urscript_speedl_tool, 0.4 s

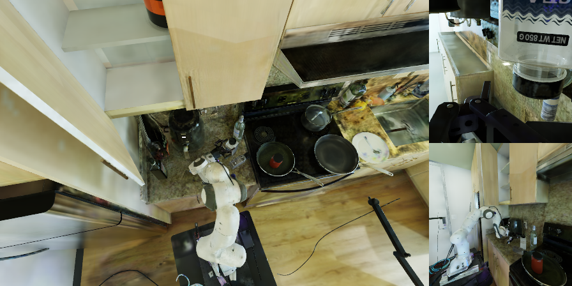R 113 1285 631, 82 -8 56, -56 0 83, 83. Camera 1446, 0 90 44, 100 0 0

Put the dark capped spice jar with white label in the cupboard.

speedl(in_tool([0.003, 0.000, 0.028, 0.00, 0.00, 0.00]), a=5)
rq_move(15)
